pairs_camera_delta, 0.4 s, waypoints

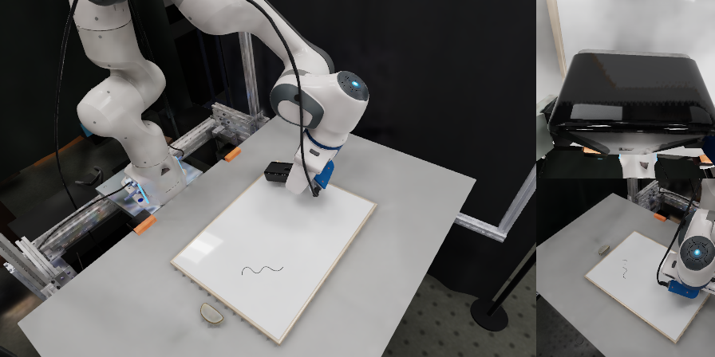R 85 -13 864, -26 56 79, -45 65 -61, 49. Camera 667, -9 -71 -70

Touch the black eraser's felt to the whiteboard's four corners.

position x=-14 y=-3 z=-39 rotation rx=-7.7 ry=+1.2 rz=-24.9 grip=-43
